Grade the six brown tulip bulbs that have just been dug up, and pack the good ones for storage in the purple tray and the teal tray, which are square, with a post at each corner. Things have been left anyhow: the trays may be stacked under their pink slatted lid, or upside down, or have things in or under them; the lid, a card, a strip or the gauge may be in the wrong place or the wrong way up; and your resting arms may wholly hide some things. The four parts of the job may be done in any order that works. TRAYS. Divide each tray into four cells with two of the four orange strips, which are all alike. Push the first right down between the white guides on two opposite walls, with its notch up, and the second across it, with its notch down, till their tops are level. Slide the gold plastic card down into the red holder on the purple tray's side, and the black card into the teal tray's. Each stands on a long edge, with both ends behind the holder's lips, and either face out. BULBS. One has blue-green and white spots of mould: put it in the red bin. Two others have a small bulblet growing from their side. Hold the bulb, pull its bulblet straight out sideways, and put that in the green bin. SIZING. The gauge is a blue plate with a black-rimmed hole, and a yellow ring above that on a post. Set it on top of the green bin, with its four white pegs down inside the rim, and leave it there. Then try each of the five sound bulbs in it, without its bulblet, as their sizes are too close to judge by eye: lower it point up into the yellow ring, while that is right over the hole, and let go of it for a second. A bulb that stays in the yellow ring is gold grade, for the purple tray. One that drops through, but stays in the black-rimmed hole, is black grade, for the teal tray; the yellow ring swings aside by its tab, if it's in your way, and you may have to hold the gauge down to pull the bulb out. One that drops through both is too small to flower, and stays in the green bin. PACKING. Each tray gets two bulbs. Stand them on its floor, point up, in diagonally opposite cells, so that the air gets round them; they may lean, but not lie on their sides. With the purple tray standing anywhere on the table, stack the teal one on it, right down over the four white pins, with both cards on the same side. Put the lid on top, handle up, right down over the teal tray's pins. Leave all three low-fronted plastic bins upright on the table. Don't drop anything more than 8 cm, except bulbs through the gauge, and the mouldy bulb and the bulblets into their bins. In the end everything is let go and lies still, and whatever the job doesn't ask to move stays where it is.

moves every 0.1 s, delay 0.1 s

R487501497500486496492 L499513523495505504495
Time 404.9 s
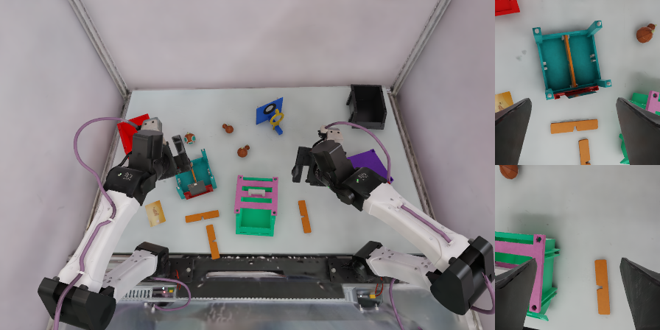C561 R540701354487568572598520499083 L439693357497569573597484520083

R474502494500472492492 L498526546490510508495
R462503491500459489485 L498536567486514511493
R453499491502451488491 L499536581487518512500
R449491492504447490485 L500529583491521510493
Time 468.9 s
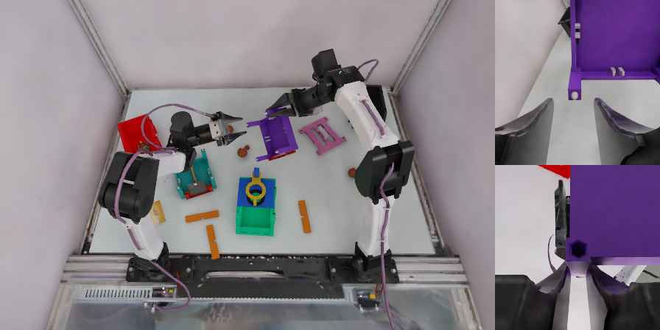C561 R514677389425566503533541415014 L493692391593497535533547418038

hold
hold
hold
hold
L507503503
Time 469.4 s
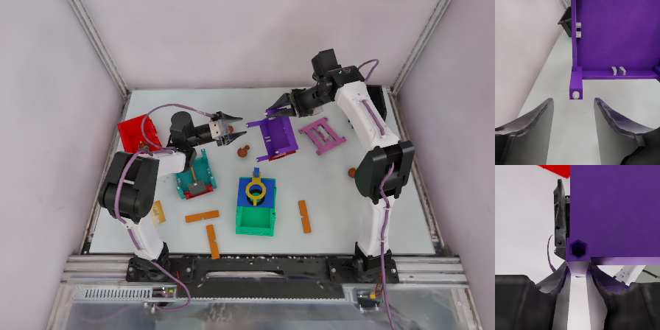C561 R514677389425566502533540415014 L493692391593497535533547418038

L513505505499500501500
L517505507
L516505507
L511504508
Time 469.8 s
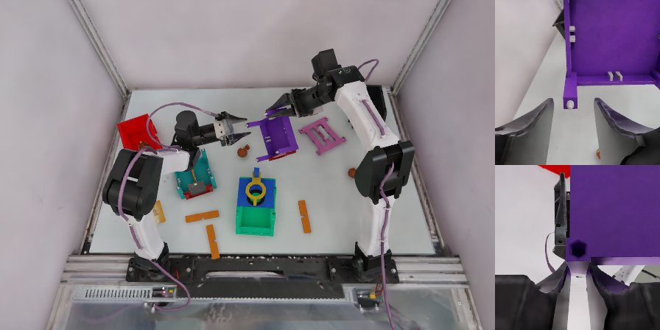C561 R514677389425566502533541415014 L497694391595498533530546416038

L507503509500497501500
L506502509500497501500
L506502509501497501500
L506502509501497501500
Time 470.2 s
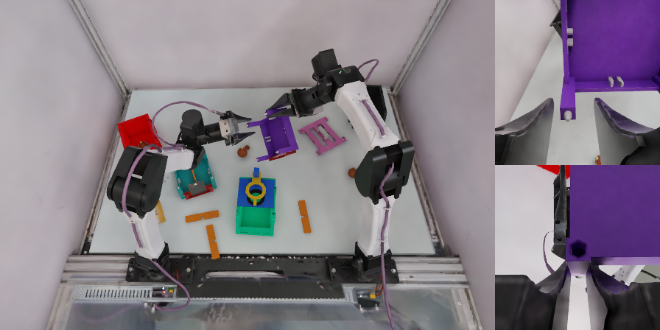C561 R514677389425566502533541415014 L500695393595498532530545416038

L507504508501497501500
L504503507501497501500
L502501506501497500500
L499499505502497500500
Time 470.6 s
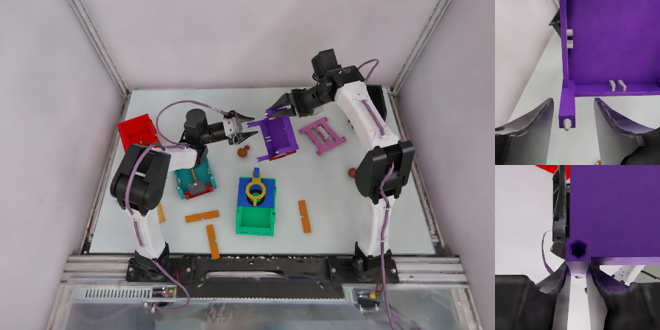C561 R514677389425566503533541415014 L503696394594499533530545416038

L499498505502497500500
L499497505502498500500
L499497504502498500500
L499497504
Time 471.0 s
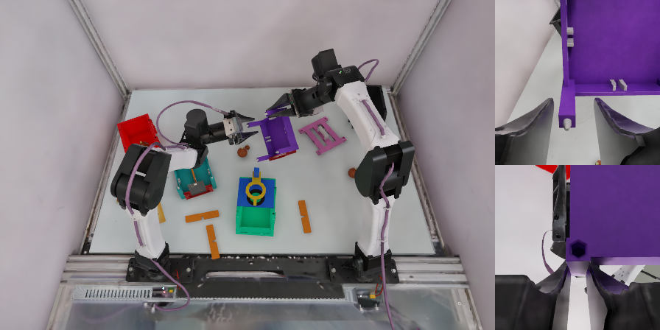C561 R514677389425566503533541415014 L503696394594499533530544416038

L499498503
L499499502
hold
hold
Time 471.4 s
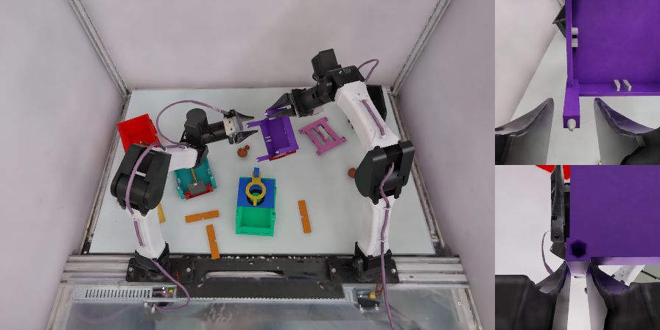C561 R514677389425566503533541415014 L502696395594499535531545417038

hold
L500499500501500500461
L500499500500500500461
L500499500500500500474
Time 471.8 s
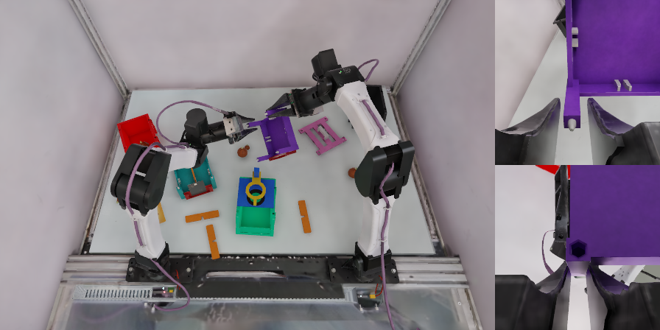C561 R514677389425566503533540415014 L502696395594499535532546417019

L500500499500500500487
L500500499500500500487
L500500499500500500487
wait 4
R500499500500500500523
R500499500500500500523
R500499500500500500521
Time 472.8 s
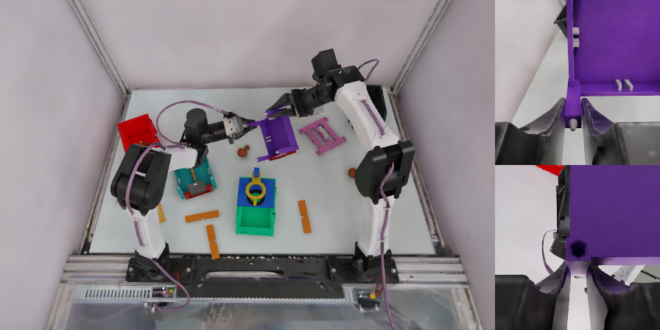C561 R514677389425566503533541415024 L502696395594499535532546417014

hold
R500502499
R500502499
R500502499
R510499500
R520495501
R535495499499501500500
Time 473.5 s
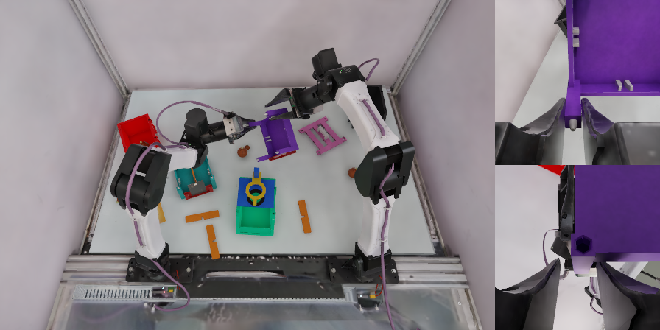C561 R514676389425566503533541415036 L502696395594499535532546417014

R547496497499503500500
R557507489498505500500
R562512480498507501500
R565515471499509501500 L500501503487495501490
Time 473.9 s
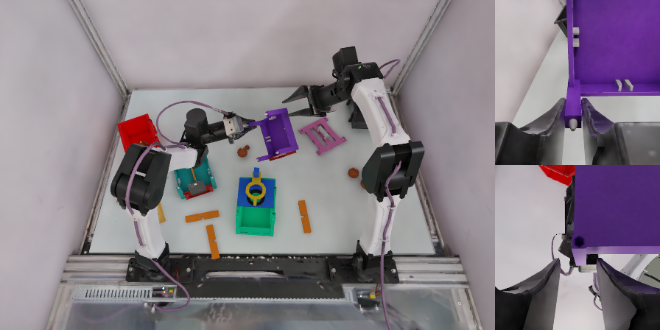C561 R529678392426567507527539412036 L502696395594499535532546417014

R566511470504510501500 L499502507474491502490
R543502479507506501500 L499502507470488503490
R520496487507502501500 L498493508472488502490
R502493494506498502500 L498486507477488502490
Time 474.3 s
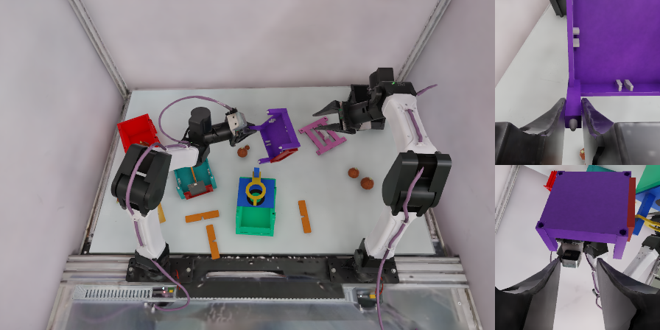C561 R550684386428568515515536408036 L502702397591511541537528411014

R493495492504496502500 L498485505479489501490
R493495491503497502500 L499492503474486503490
R494496491502497502500 L499497500469483505490
R495495492502498501500 L500501497465479507490
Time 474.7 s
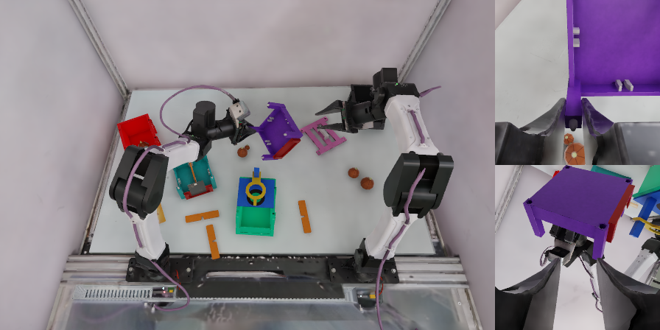C561 R551684386428567516516539409036 L502705399584527547547508412014

R496493494 L500504493464476509490
R498495496 L500509489464474512490
R499498498 L499514485464472514490
L500519483466470517490
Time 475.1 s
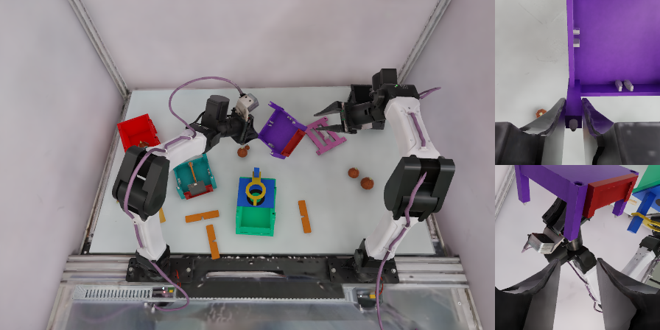C561 R549682384427566517517542411036 L503710397569552550565486425014

R501504501 L500527481467468520490
R501504501 L500536477469466524490
R501503501 L498539474471465527490
R501503502 L496537472476464531490
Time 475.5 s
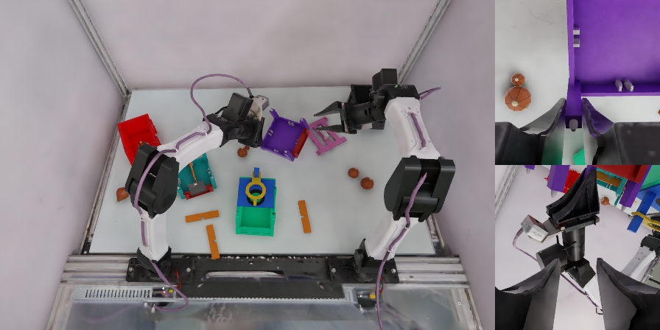C561 R549682384427566517517542411036 L506717391544577547585482450014

R501502502 L494533473480464533490
R501502502 L490521481487472525490
R501502502 L485511488492481516490
R501502502 L481502494496488509490
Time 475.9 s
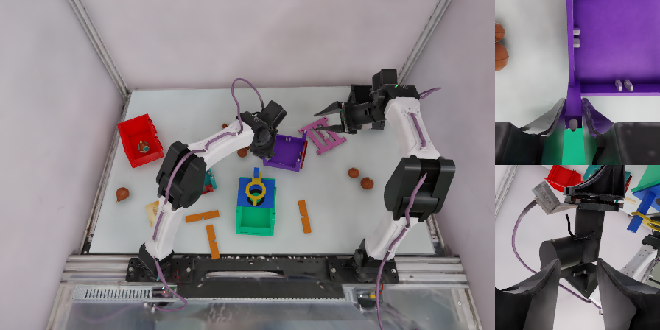C561 R549682384427566517517542411036 L509728383510592538597499475014

R501502501 L485494503500492504490
R501502501 L491493507501494502490
R501502501 L494492508502496501490
R501502501 L495492507502497500490
